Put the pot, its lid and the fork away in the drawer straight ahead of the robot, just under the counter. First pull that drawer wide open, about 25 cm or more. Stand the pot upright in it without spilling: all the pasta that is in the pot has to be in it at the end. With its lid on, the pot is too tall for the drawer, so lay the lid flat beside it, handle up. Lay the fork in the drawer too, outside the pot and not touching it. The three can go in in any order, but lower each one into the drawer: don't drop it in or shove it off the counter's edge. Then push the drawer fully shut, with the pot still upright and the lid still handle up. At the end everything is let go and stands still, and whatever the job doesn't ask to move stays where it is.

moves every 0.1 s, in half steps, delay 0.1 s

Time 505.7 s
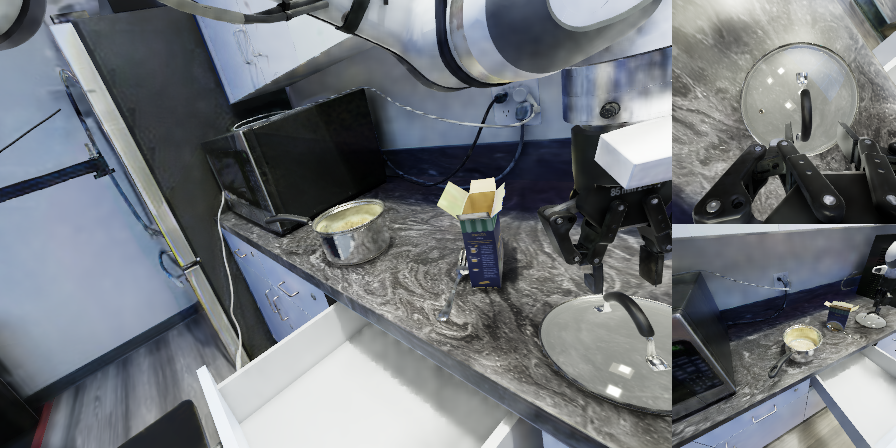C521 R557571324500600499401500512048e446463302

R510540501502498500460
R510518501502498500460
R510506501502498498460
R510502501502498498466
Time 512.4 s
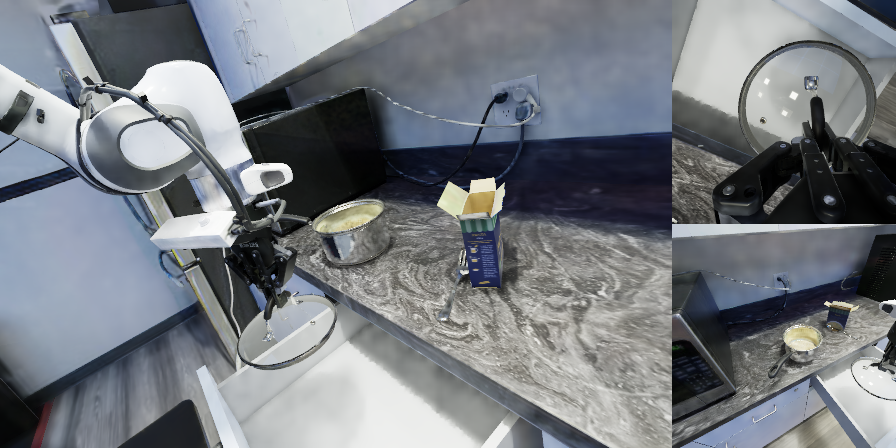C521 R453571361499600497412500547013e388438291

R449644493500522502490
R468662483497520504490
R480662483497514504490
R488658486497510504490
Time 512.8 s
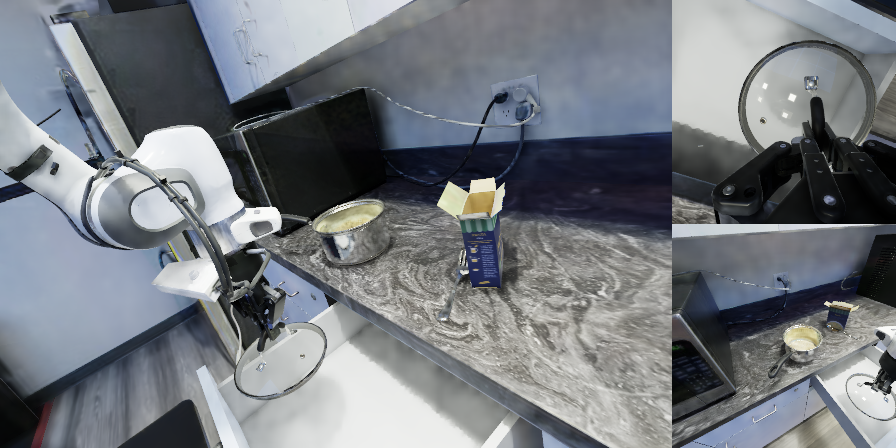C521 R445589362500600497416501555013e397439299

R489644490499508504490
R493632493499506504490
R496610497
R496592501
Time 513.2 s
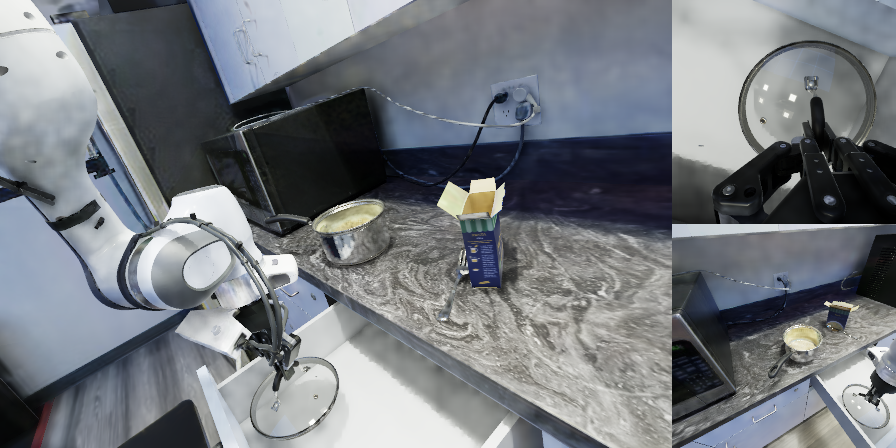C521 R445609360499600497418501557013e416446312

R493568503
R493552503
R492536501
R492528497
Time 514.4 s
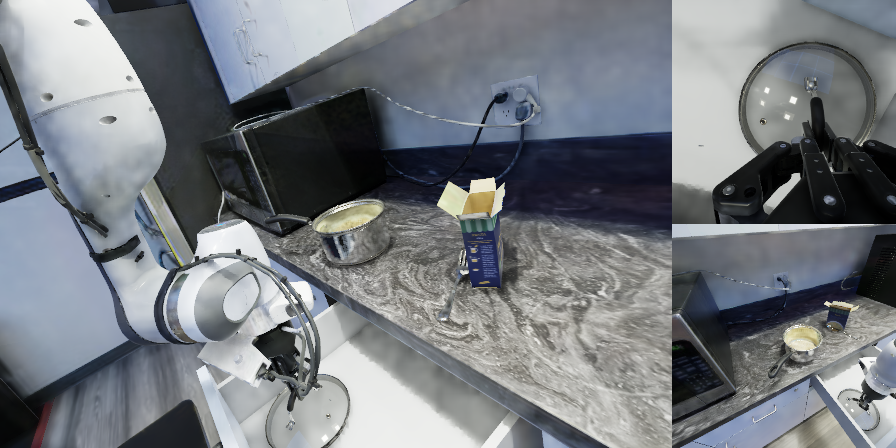C521 R445622362499600498418500558013e425456324

R489504490
R489504490
R494502497498500502540
R500500502500500500540
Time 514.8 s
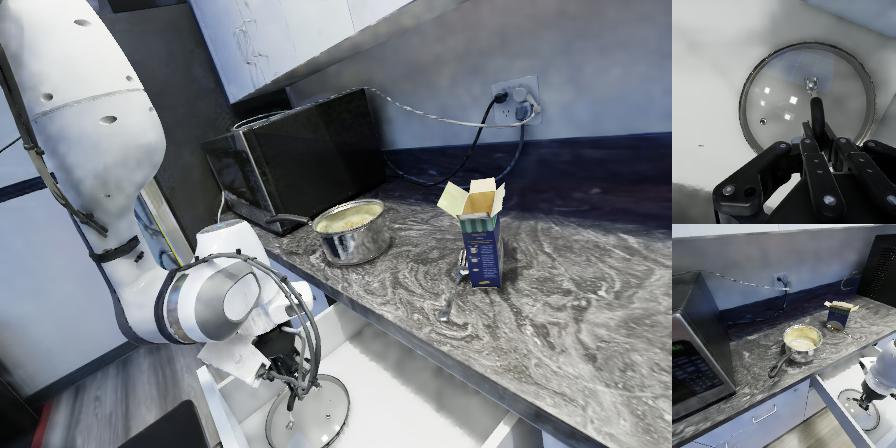C521 R445622362499600497418501558014e425456324

R500500502500500500540
R499500504500500500530
R501498504500500500520
R504498503500500500511
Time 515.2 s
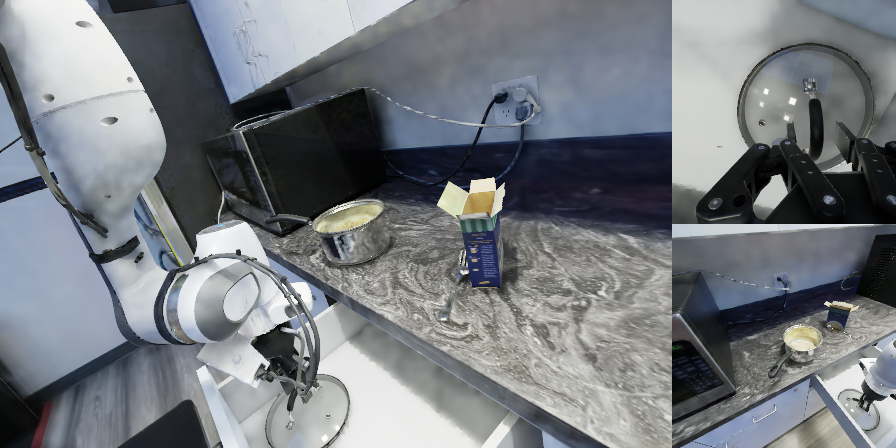C521 R445622362499600497418501558048e425456325

R504468503
R503436505
R504390503502498498500
R507350497505498497500
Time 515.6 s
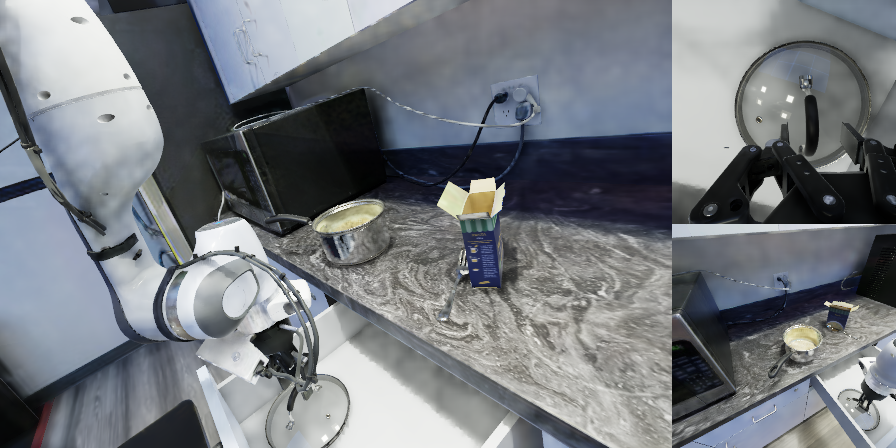C521 R445620364498600498419500558054e423454322

R515318482507496493500
R521300467508494489500
R554314447508492487500
R582334435508492485500
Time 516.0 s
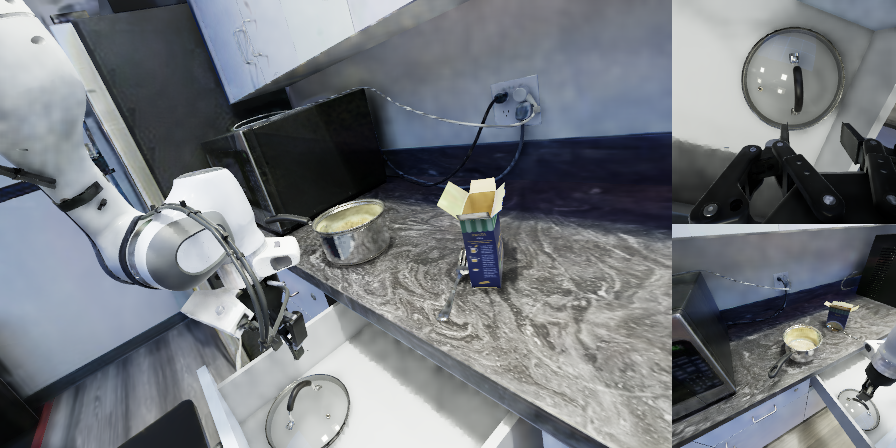C521 R448598367500600504420498560054e409443307

R616372424510492487500
R639404421509494491500
R653430423509494493500
R659444436511494496500
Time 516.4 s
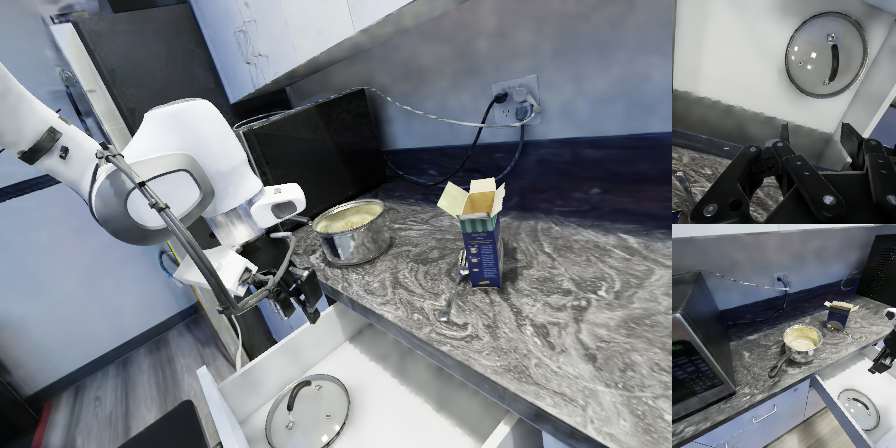C521 R465578358508599509419501559054e394438295

R668464460511492496481
R673480481512492498481
R672516511512492498484
R673544533512492498494
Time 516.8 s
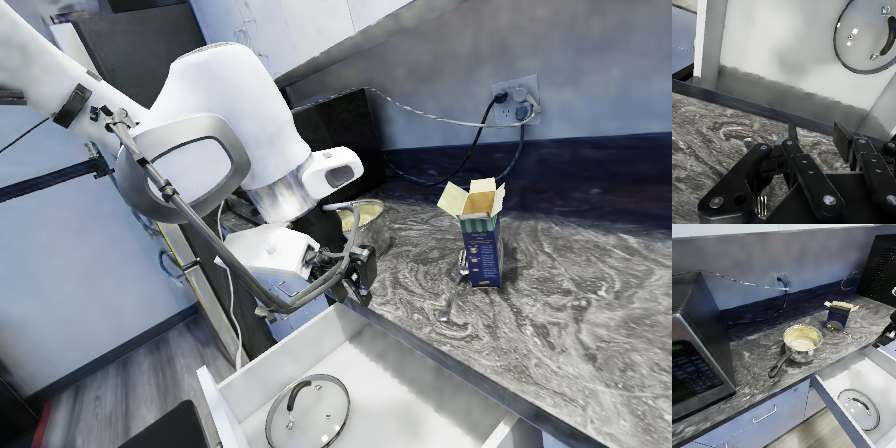C521 R489571351513598515419502559038e400439294

R661564548510492497500
R650572554510492497500
R622564548508492497500
R599550539508492497500
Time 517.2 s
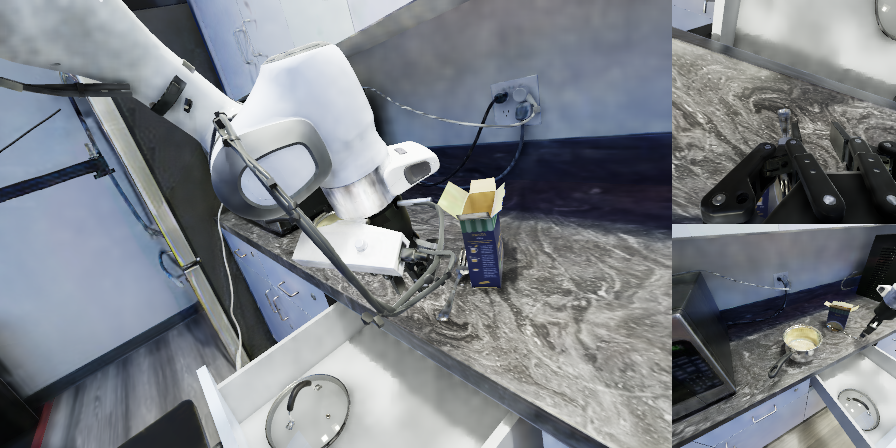C521 R509578355515597519419501558035e417444301

R567528528507494497500
R542510520507494497500
R524498514506494499500
R515492510504494499500
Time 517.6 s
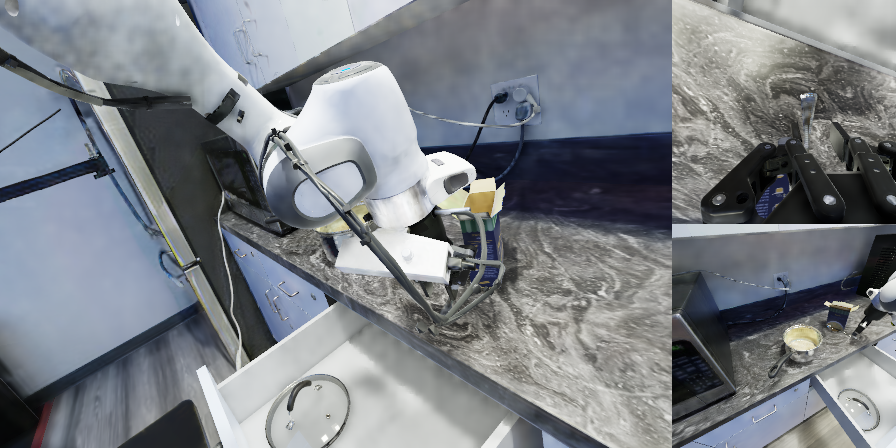C521 R518584359515597520418501558035e427449306

R511492508504494499500
R509494507504494499500
R505496505504494501500
R504498503
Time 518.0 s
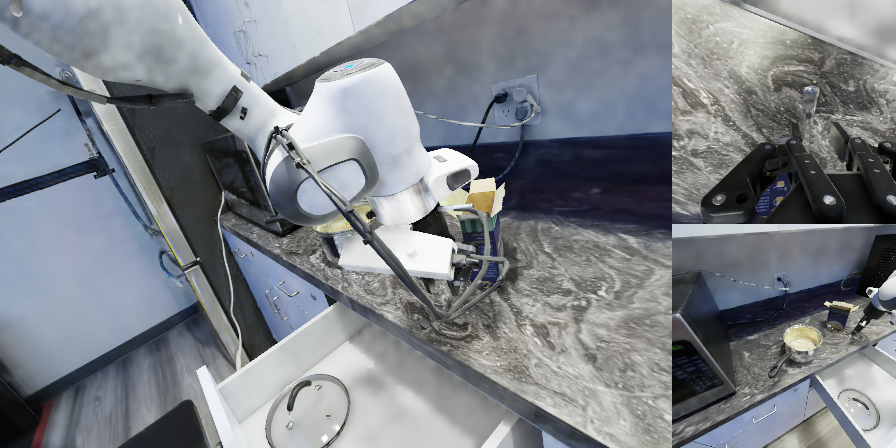C521 R519583360516596522418501557035e427450306

hold
hold
hold
hold
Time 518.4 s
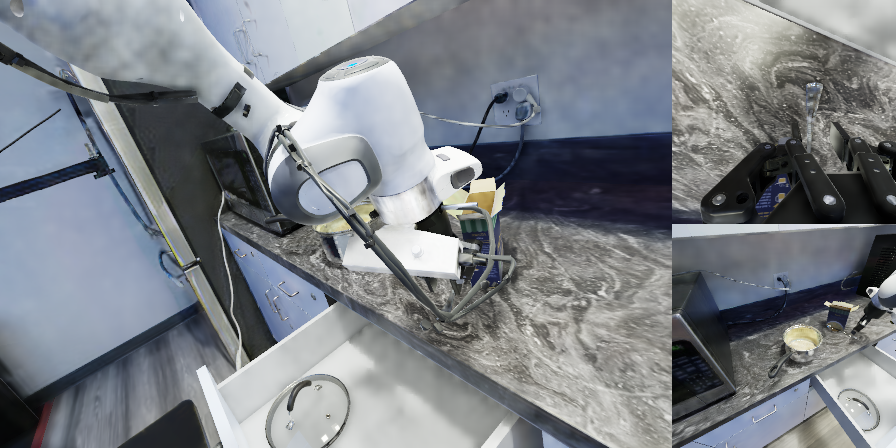C521 R520583360516596523417500555035e428450305

hold
hold
hold
hold
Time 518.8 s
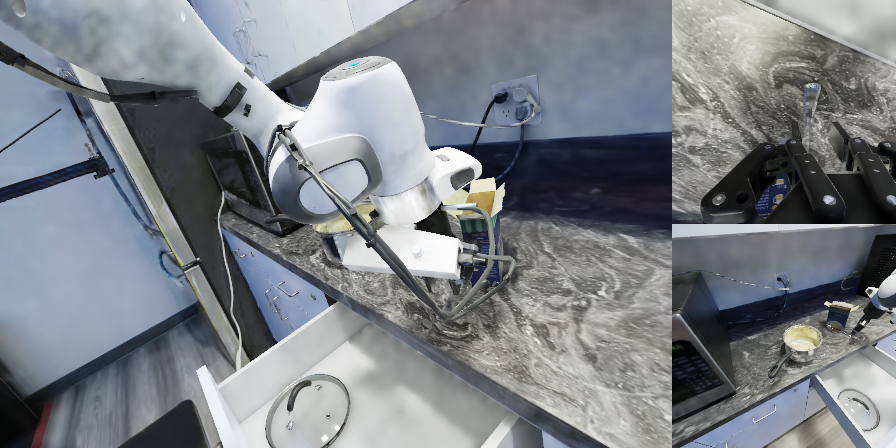C521 R520583360515596523417500555035e428450305

R502504500
R503510505
R503512507500498500500
R505516509
R504518511500496498500
R506518511
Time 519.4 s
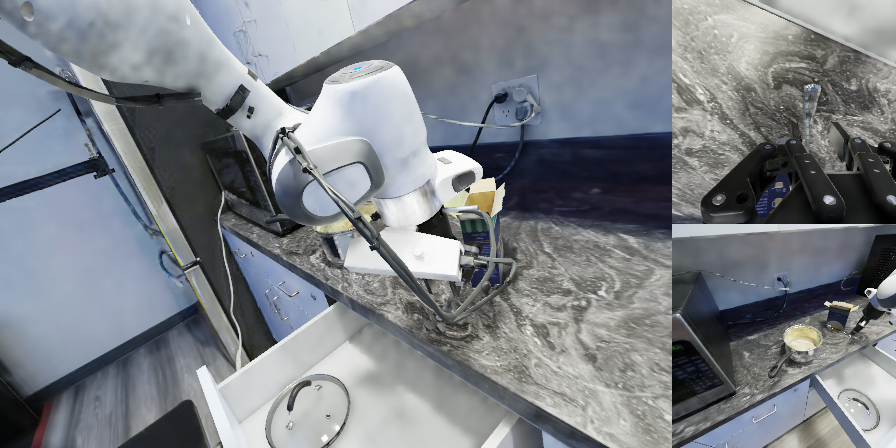C521 R520584360514596523416499555035e429450306

R508518511
R510518512501496496500
R510516512
R511518510
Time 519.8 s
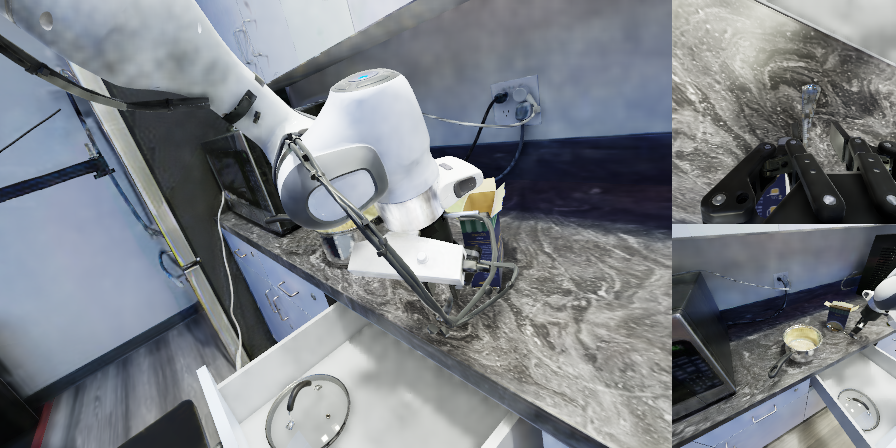C521 R520587362513596523415499553035e431452307

R511520508
R511516506
R512516504
R510516503
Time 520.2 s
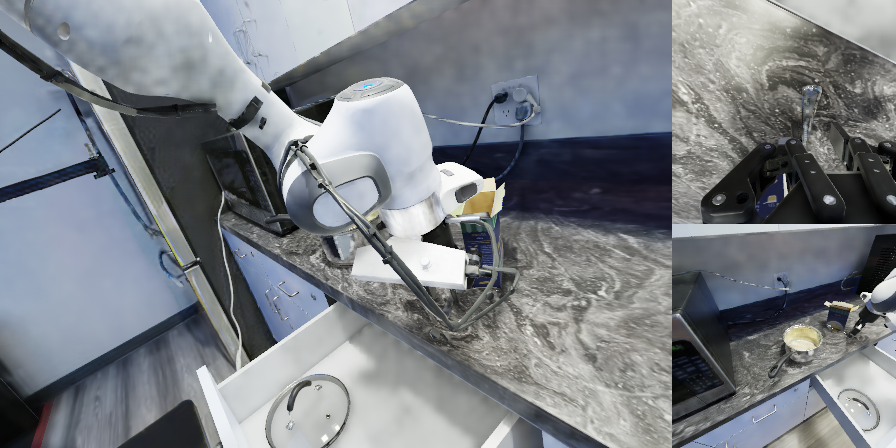C521 R520589363512597523415498552035e432453307

R510518501
R510520501
R510520501
R508524501
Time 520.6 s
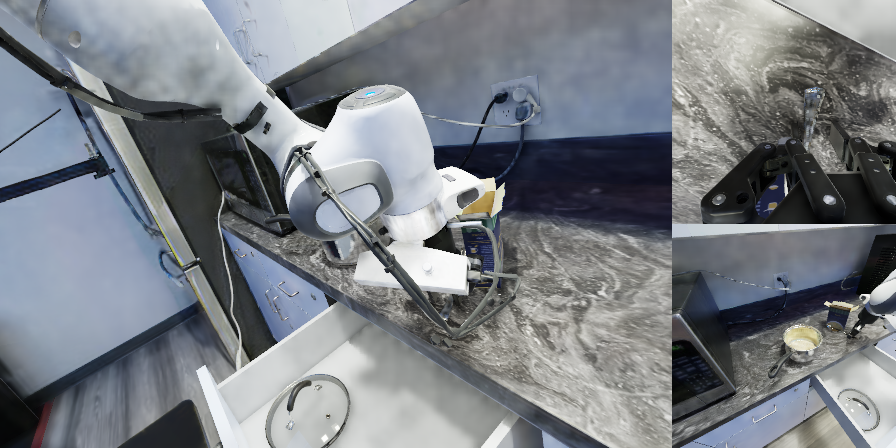C521 R520591363513596523415499552035e434454308

R506528501
R500500500500500500500
R500500500
hold
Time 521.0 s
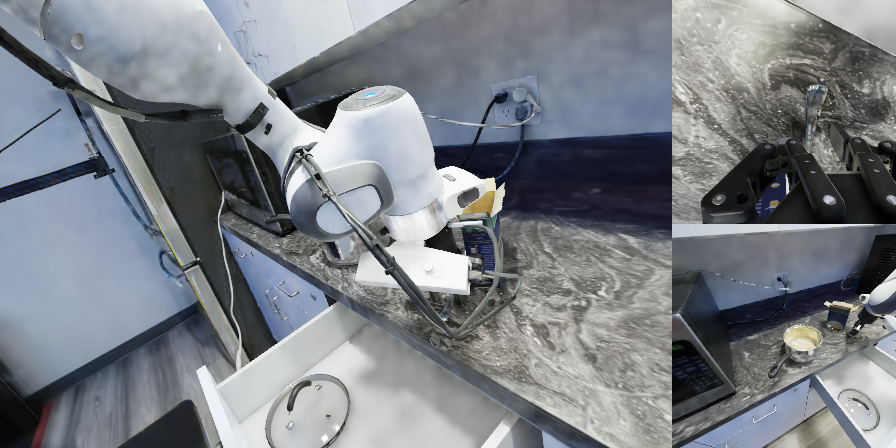C521 R521591363514596524415499552035e434454308

hold
hold
R500498500
R500498500500500500465
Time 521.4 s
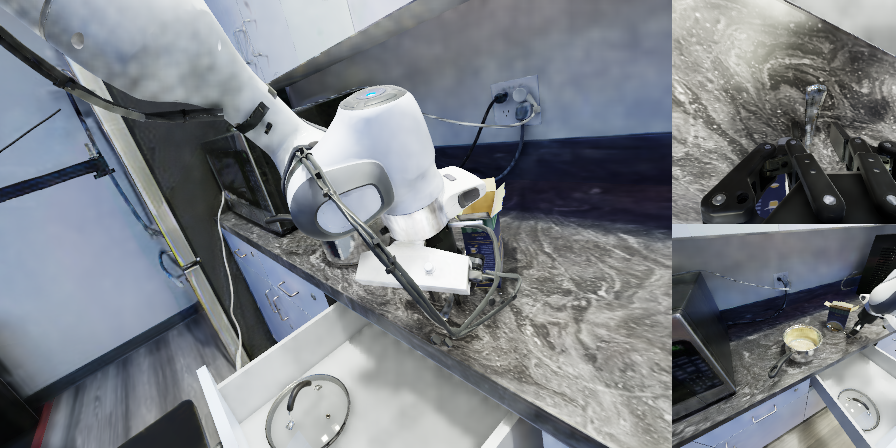C521 R521591363513596524415499552035e434454308

R500498498500500500465
R500498498500500500468
R498500500500500500479
R498500500500500500489
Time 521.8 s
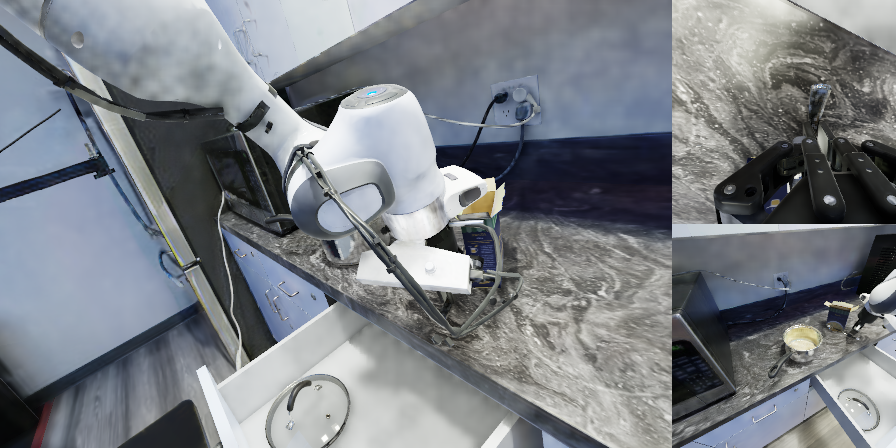C521 R521590363513596524415499552011e434454308

R498500500500500500490
R498500500500500500490
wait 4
R495486495
R493470495
R474462484
R461458476
R450460468
R453468473
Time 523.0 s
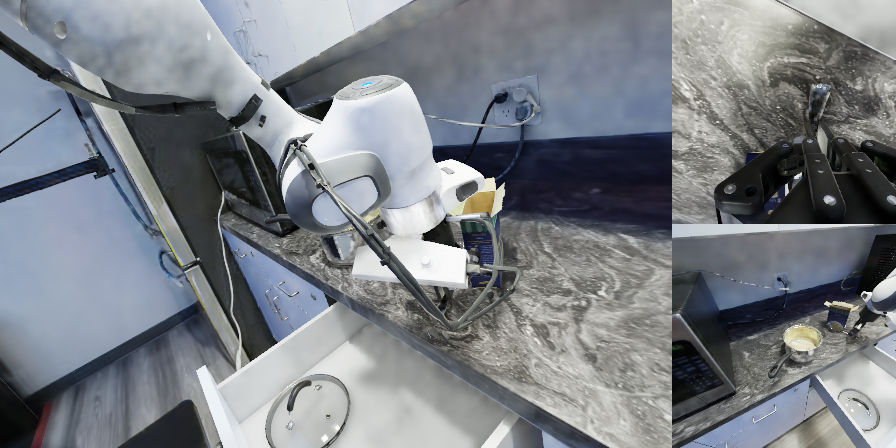C521 R520587362513596524415499552010e432452307

R455472475
R461476478
R462478480
R466480481
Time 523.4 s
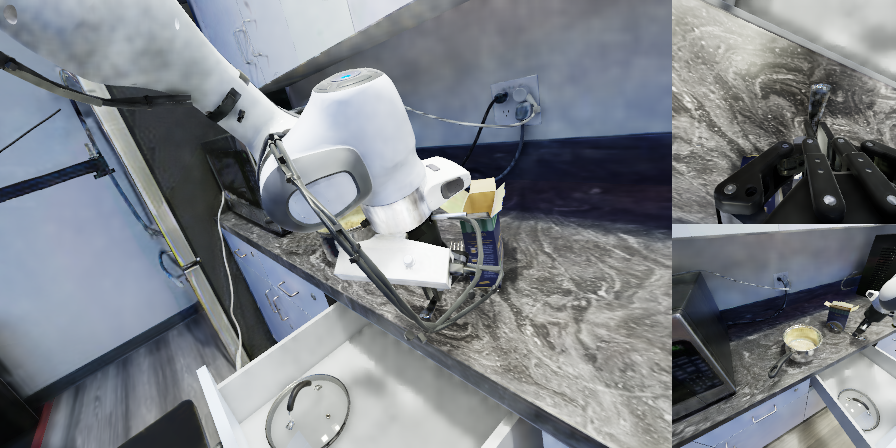C521 R515585360513596524415499552010e427449305

R468480481
R470480482
R472480484
R474482484
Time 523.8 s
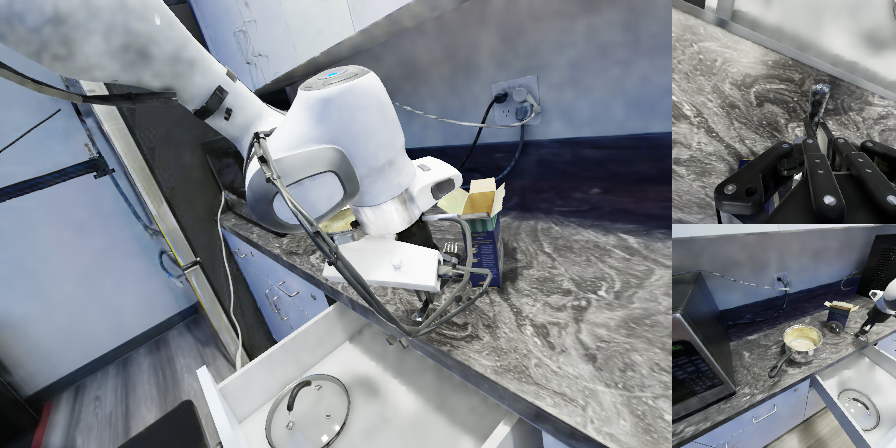C521 R512583358513596523415499552010e424447303

R479484489
R483486489
R487488492
R489490492
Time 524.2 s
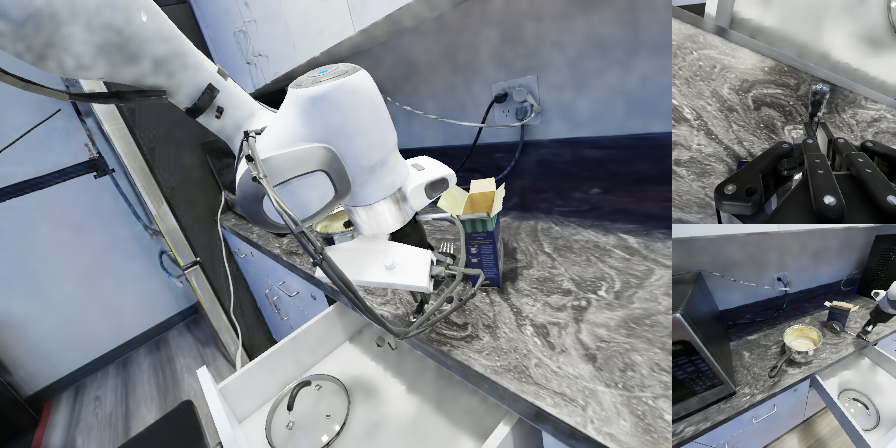C521 R510582357513596523415499552010e423446303

R491490495
R491490495
R493490495
R494492497
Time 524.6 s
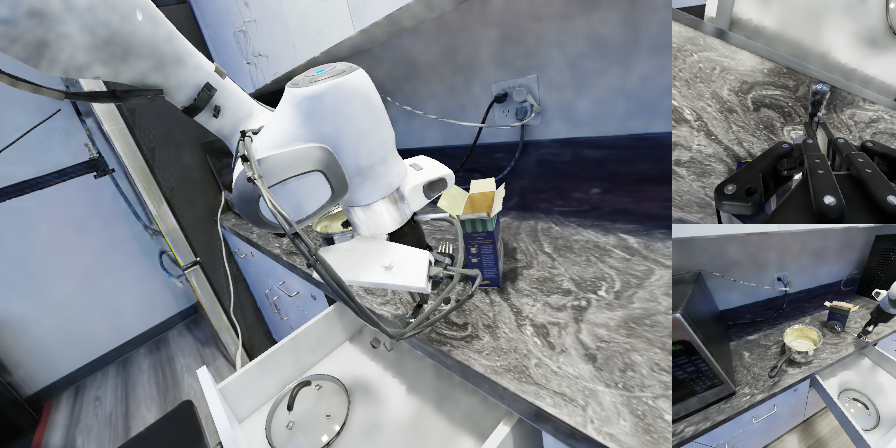C521 R510582357513596524415499552010e422446302

R496496497
hold
hold
hold
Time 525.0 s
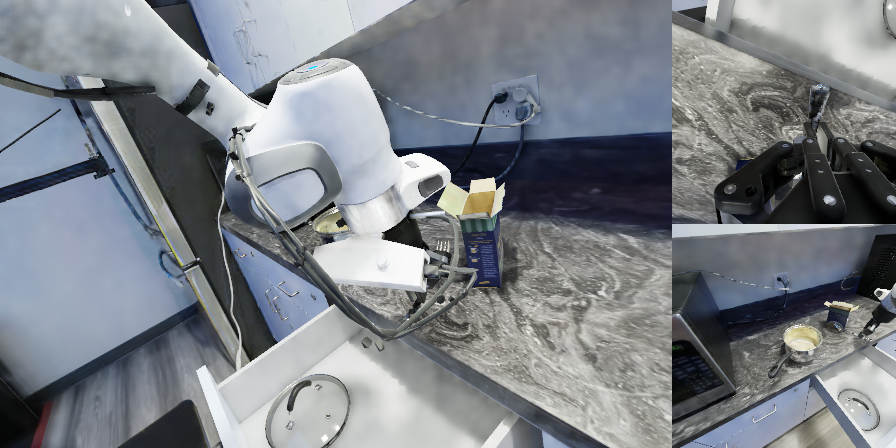C521 R509581356513596524415499552010e420445302

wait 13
R504500503
R504500503
R504500503
R474498484500514500490
R444496468500528500490
R427494457501548504490
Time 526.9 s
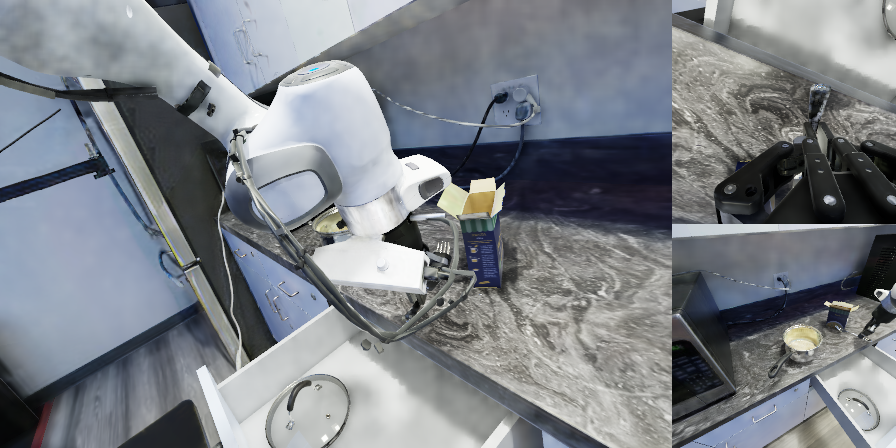C521 R508582356513596524416498554010e420445302

R416490455501562508490
R413482457503572510490
R415480457503574510490
R420480456501576510490
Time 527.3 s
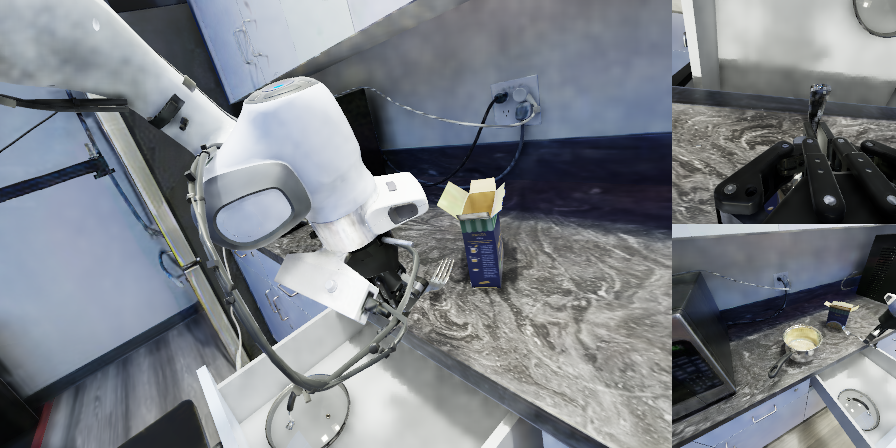C521 R500583351514597521434493575010e415443300

R420484454501576510490
R422486454503576510490
R423488457503576510490
R427494461503576510490
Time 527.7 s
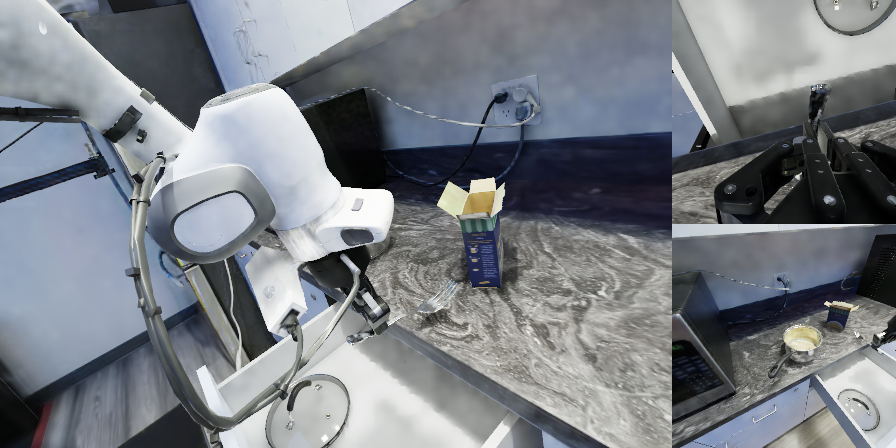C521 R490582346513598517466489593010e408441297

R431498464503576510490
R436504466503576510490
R442510467501576510490
R442532467501564506490
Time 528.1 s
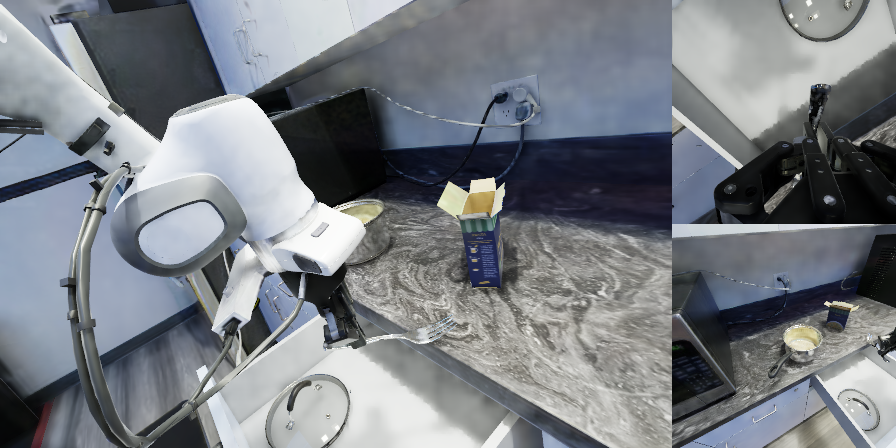C521 R482583342512598514502486599010e403439296

R440552469501552504490
R449586478502534500490
R461614490503520496490
R475636502505512497490
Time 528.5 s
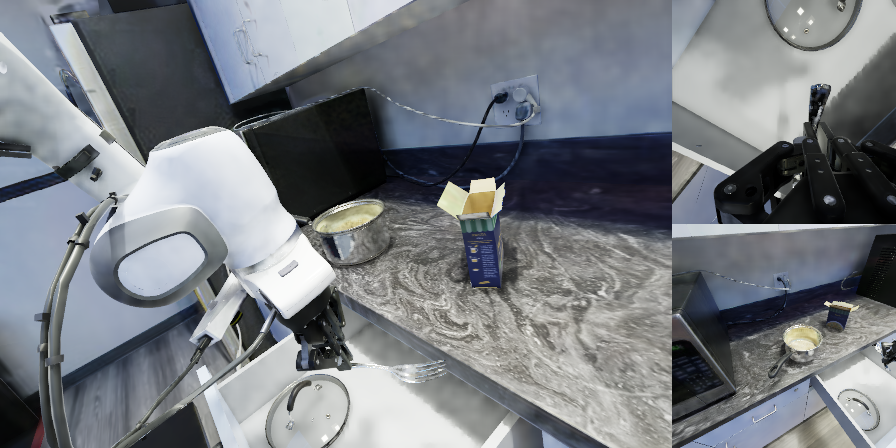C521 R476590339513598512525485596010e405440297

R484650514504508499490
R496648526505504497490
R513640536503500494490
R534618547503496492490
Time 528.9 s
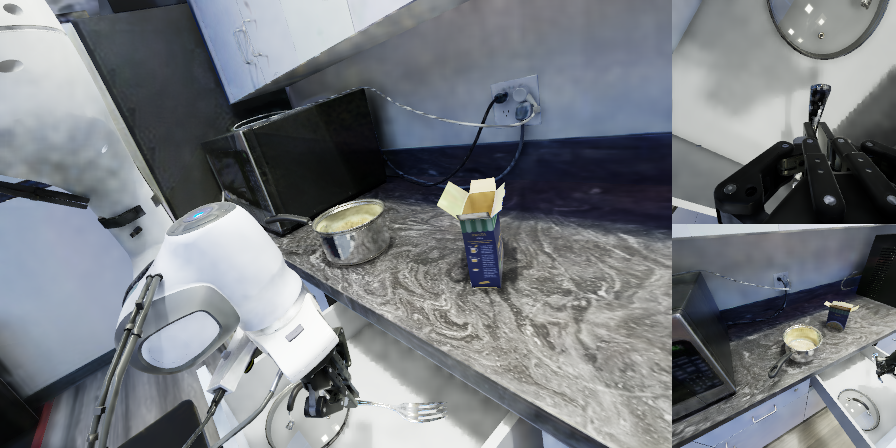C521 R474608340516598514526482595010e425449306

R549602552501492490490
R561588553500488488490
R565578554498484486490
R552566542498488488490
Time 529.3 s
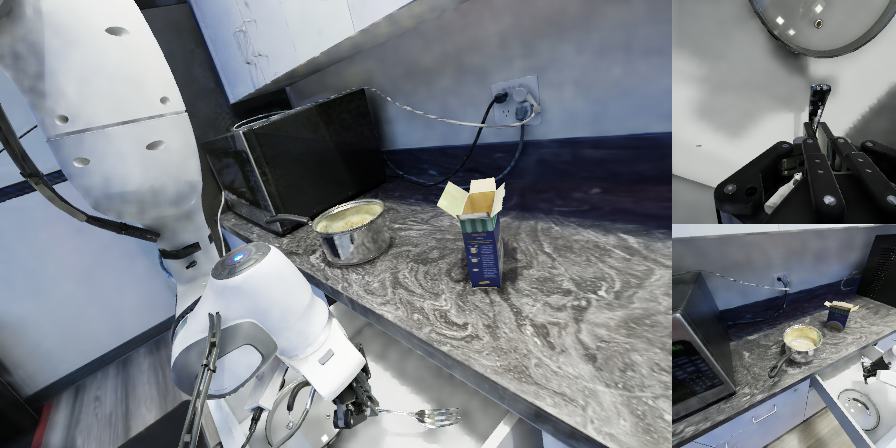C521 R480622347519597515523481595010e441462315

R540556532499490490490
R527546520499494492490
R521538511499496494490
R513524506
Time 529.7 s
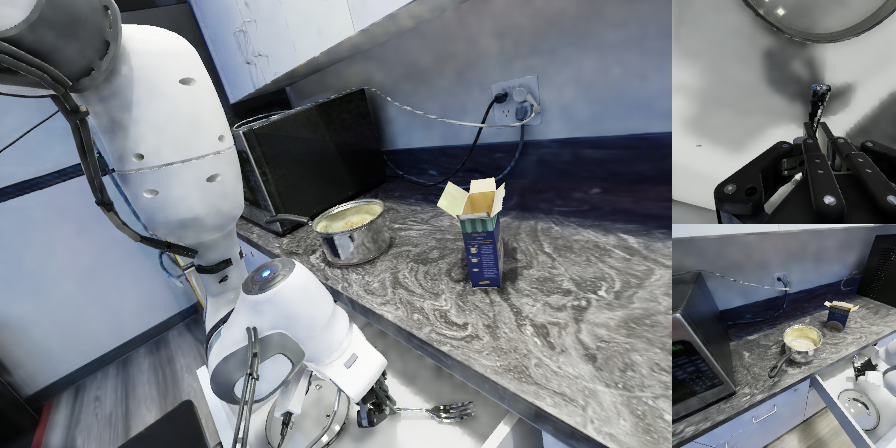C521 R485631352521596516519480596010e446471321

R510512503
R504506503
hold
hold
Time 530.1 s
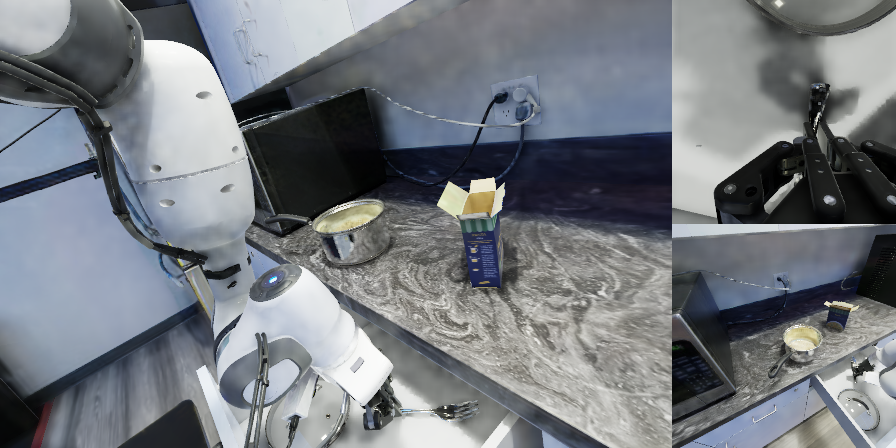C521 R487633352522596516519480596010e448474322

hold
hold
hold
hold
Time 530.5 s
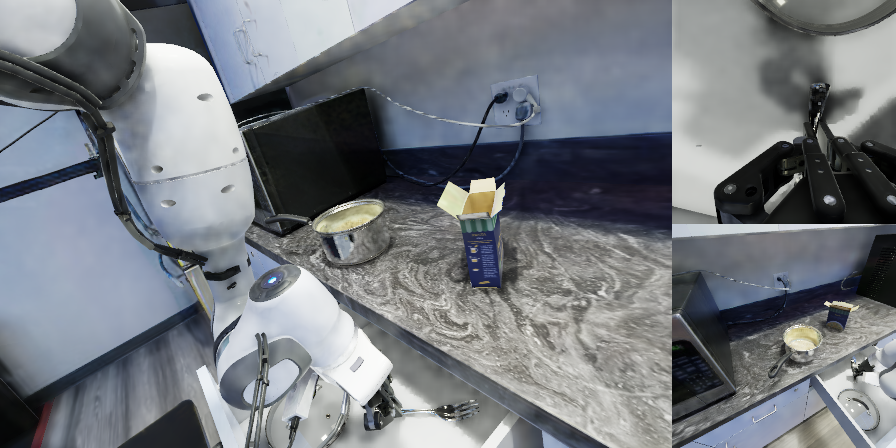C521 R487633352523596515517480597010e447474323

hold
hold
hold
R498498500502502500514
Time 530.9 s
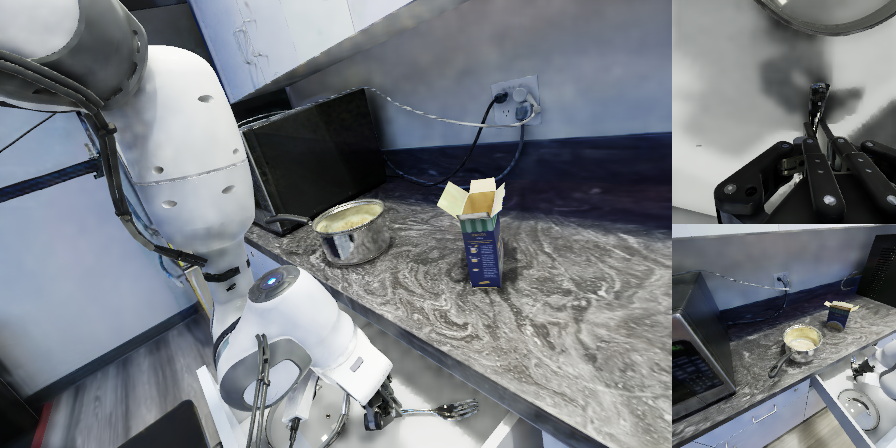C521 R487633352523596515516481597010e447475323

R498498500502502500512
R498498500502502502512
hold
hold
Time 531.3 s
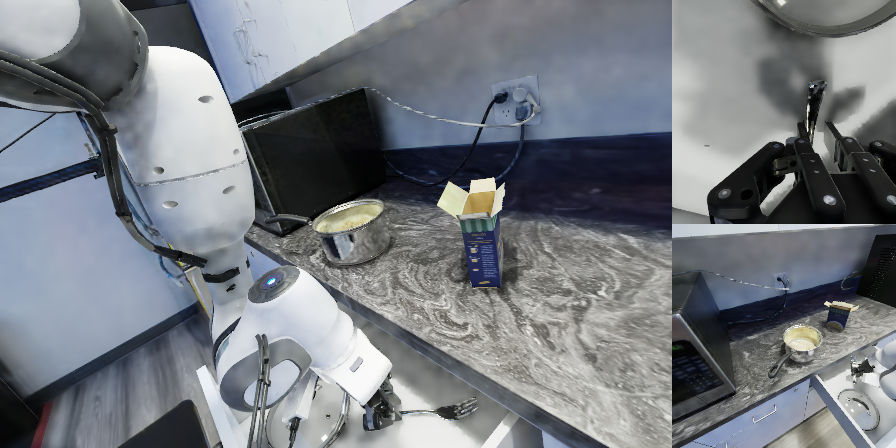C521 R487633353523596516516480597022e447475323

hold
hold
hold
R496498501
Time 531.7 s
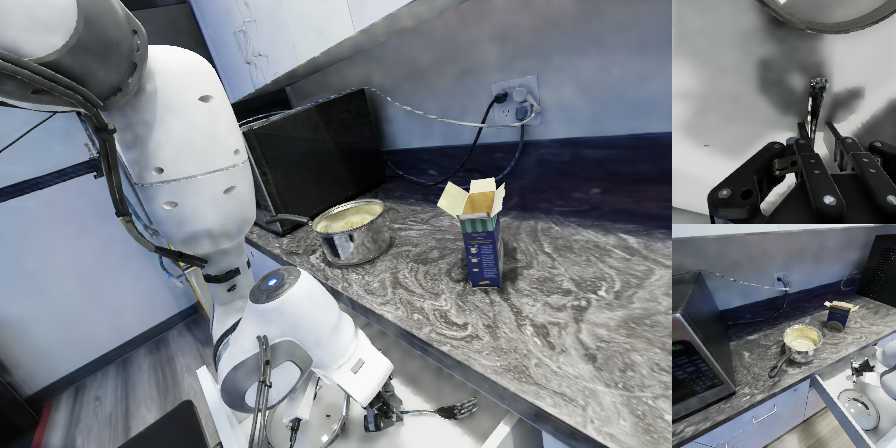C521 R487633352523596516517480596022e448475323

R495498503
R496498501
hold
hold
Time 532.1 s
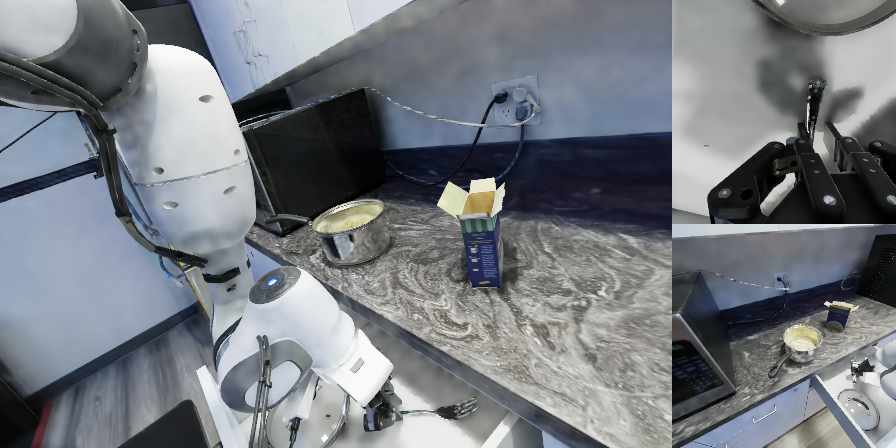C521 R487633352523596516517480596022e448474322

R491470493
R484442486500502500500
R473400478497502504500
R464364472495502507500
R463330478492502513500
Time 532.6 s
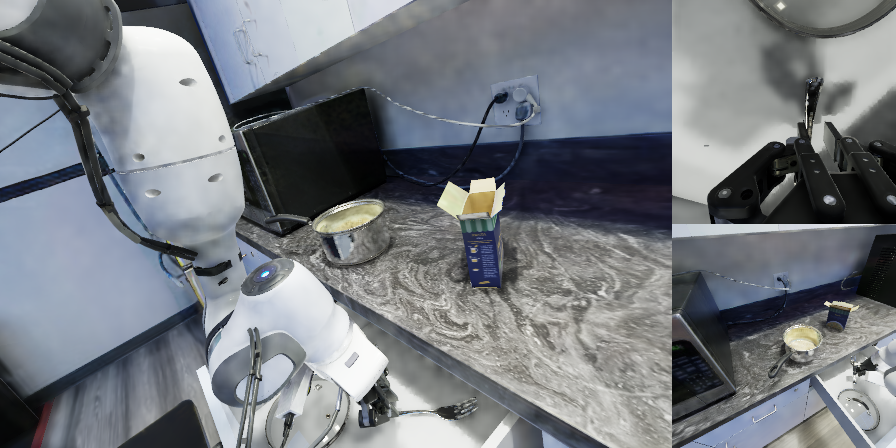C521 R485628351522596516517480596022e443469320

R466304485492500515500
R470294512489496517500
R470294536490494515500
R464314578490486511500
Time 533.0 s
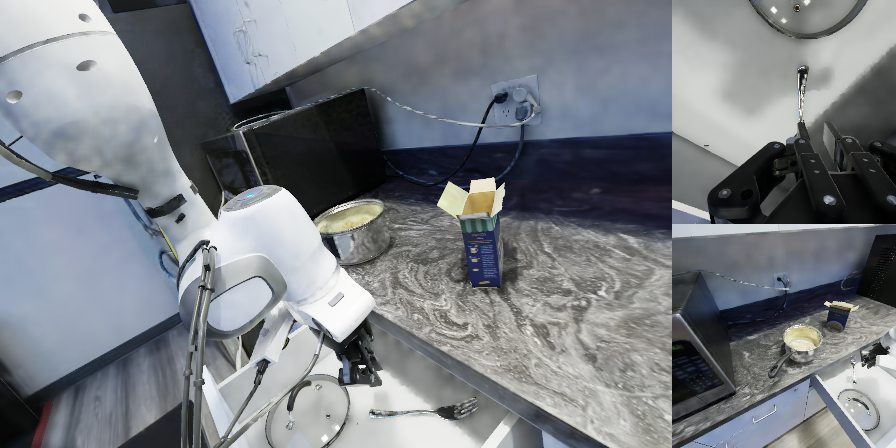C521 R484604350514598510518487598022e423450311

R462336606489480506500
R469362629487474504500
R480380641486472502500
R486392650484470500500
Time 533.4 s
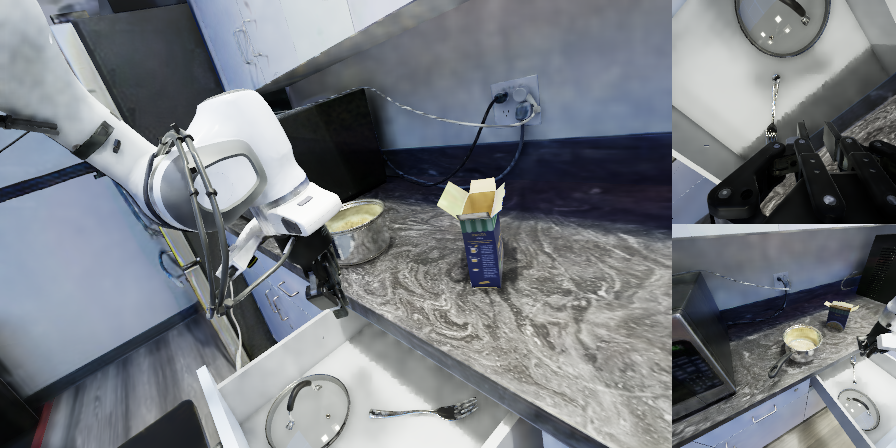C521 R477579363509599506507494600022e406440300

R489396656482470499500
R491398660482468499500
R492400665482468499500
R495410671482466501500
